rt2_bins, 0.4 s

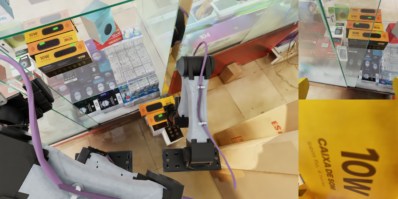R 235 -120 254, 36 24 -90, -87 -25 -41, 61. L 146 290 797, 73 41 -54, 48 -88 -2, 93. Camera -1 -1 1137, 35 -2 -94, -4 -100 1

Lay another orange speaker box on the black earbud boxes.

0 129 128 128 127 127 128 196 128 128 128 128 128 128 0
